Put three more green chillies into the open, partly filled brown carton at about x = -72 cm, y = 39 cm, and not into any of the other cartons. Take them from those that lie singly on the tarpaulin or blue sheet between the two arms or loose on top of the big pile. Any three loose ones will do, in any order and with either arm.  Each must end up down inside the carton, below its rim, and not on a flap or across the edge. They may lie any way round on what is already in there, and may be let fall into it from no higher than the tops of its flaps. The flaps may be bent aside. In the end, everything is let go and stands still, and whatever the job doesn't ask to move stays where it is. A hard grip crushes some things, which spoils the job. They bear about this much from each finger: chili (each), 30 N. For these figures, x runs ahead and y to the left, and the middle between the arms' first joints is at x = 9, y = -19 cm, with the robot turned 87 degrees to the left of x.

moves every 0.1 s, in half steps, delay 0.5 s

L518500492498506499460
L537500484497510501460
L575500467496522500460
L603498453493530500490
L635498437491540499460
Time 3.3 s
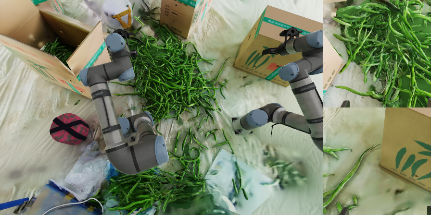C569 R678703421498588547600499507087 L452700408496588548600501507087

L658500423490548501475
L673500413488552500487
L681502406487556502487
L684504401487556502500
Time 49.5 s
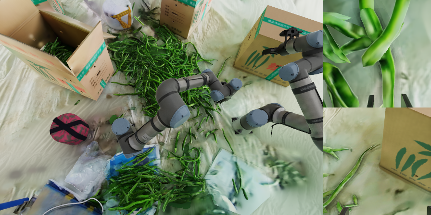C569 R678703421498588547600499507087 L623794371501600500598499521034

hold
L498508508
L497518517502502501500
L497526526502504501500
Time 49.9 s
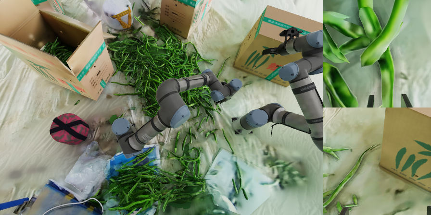C569 R678703421498588547600499507087 L623795370501600500598499521034

L495532532
L496530528
L498528520
L497522512500502500494
L498520508500502500494
L497514505500502500490
L496510502500500500490
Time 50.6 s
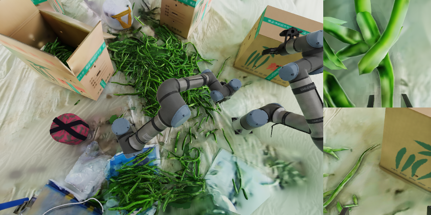C569 R678703421498588547600499507087 L623798373500600500598500519034

L496506502499500502492
L496504502499500502493
L496504502499500502492
L498502503500500500493
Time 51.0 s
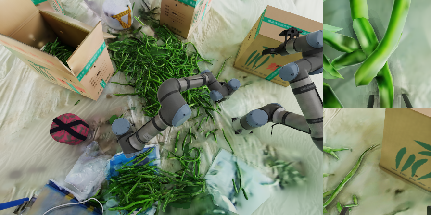C569 R678703421498588547600499507087 L623800374500600501598499519032

L499500502500500500495
hold
hold
hold
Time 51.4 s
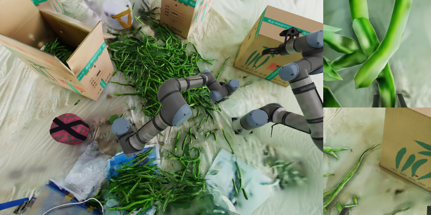C569 R678703421498588547600499507087 L623801374500600500598500518023

hold
L506496490
L510492478
L521490456
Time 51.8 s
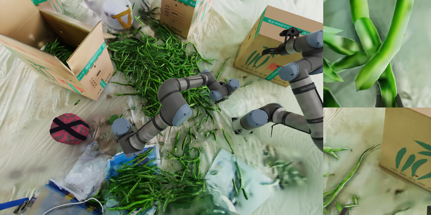C569 R678703421498588547600499507087 L623801375500600500598500518017

L532488433
L540484415
L545482401
L541466408
L538448418
L524426442
L510408462
